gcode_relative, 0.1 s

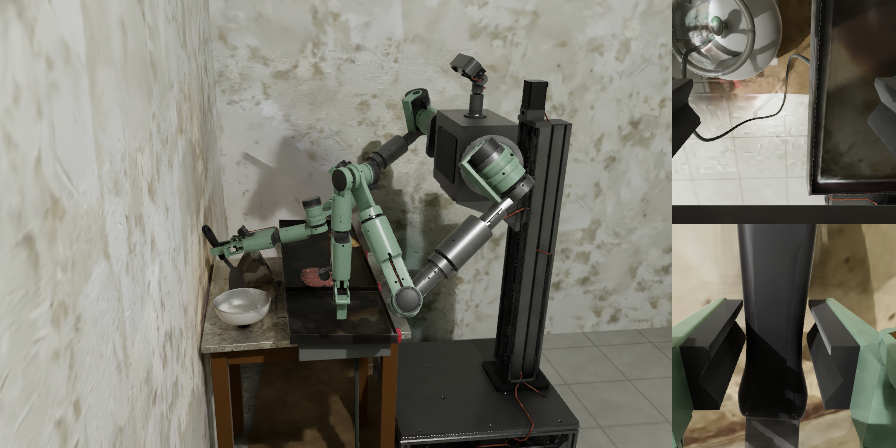R 741 -19 164, 94 -24 -25, -25 -97 0, 31. L 410 447 178, 2 0 -100, -2 -100 0, 75. Camera 561 1774 890, -10 -93 -34, -99 11 0

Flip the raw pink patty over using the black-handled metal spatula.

T1 G91 G1 X0.2 Y0.4 Z-0.3 A0.2 B-0.1 C-0.1 S0.0
